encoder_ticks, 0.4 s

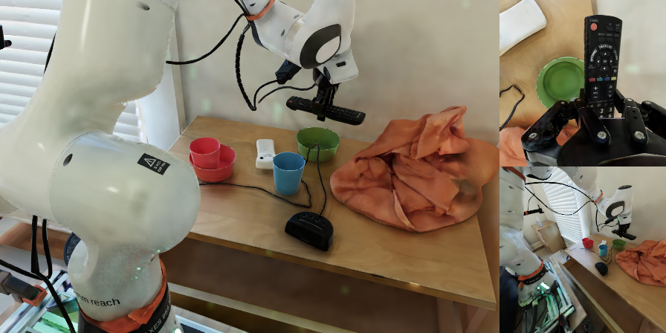R joints -2 32 -8 -106 20 155 71, 704 -116 114, 30 3 -95, 95 -13 29, 48. Camera -248 -289 630, 74 31 -60, 38 -93 0
2028,2409,1954,836,2281,3807,2859,48

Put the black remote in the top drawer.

2045,2389,1935,821,2273,3786,2867,7
